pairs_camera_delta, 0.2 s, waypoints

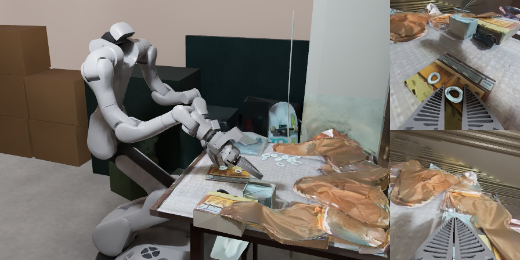R 255 181 1614, 77 62 -11, -28 18 -95, 0. L 130 165 1936, 35 85 -39, -89 16 -43, 38. Camera 851, 0 -94 -34

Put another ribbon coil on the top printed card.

R: position x=+0 y=+0 z=+0 rotation rx=+0.2 ry=+0.0 rz=+0.1 | L: position x=-3 y=+7 z=+2 rotation rx=+0.0 ry=-0.2 rz=+0.1 grip=+14
